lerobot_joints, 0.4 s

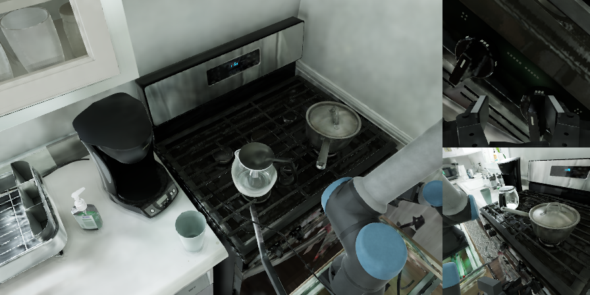R joints -291 -55 134 -131 -41 -172, 190 -389 -47, 85 11 -52, 40 -77 50, 52. Camera -59 516 991, 53 -38 -75, -58 -81 0
{"j1.pos": -291.4, "j2.pos": -55.0, "j3.pos": 134.5, "j4.pos": -131.1, "j5.pos": -41.5, "j6.pos": -172.2, "grip.pos": 61}

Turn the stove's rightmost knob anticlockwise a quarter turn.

{"j1.pos": -291.5, "j2.pos": -54.3, "j3.pos": 134.5, "j4.pos": -131.4, "j5.pos": -43.5, "j6.pos": -183.9, "grip.pos": 61}
